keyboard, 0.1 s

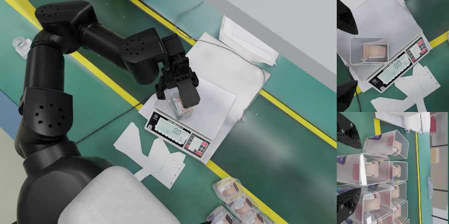R 190 896 -255, 66 49 57, 65 0 -76, 78. L 32 754 234, 6 99 -16, -94 0 -33, 89. Camera 1008, 0 98 22, 100 0 0

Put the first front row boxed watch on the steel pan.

R> f1 s1 x38 L> a21 f3 w20 i1 x1
